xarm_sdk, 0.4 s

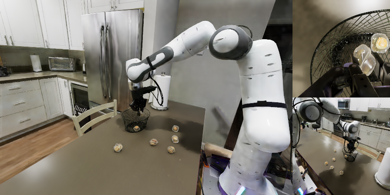R 568 -91 107, -22 -1 -98, 28 96 -7, 26. Camera 224 558 483, 40 -85 -33, -89 -45 7
arm.set_servo_cartesian([568.5, -91.4, 107.0, -175.8, -12.1, 162.9])
arm.set_gripper_position(248)

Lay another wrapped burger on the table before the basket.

arm.set_servo_cartesian([569.9, -89.7, 107.2, -176.4, -12.3, 163.1])
